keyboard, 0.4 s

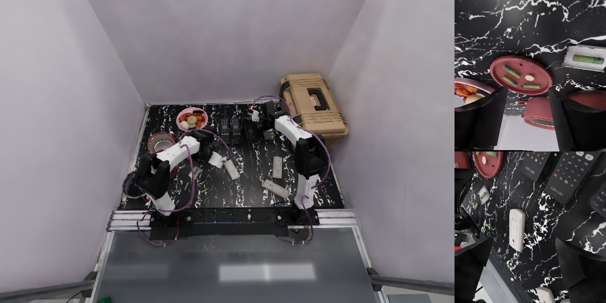R 95 834 556, -72 69 10, 65 63 43, 92. L -143 873 495, 3 98 21, -51 19 -84, 61. Camera 952, 0 86 50, 100 0 0

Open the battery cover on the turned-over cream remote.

R> a13 f3 s16 i6 q9 l6 L> a15 f16 w5 k2 q20 l6 x1
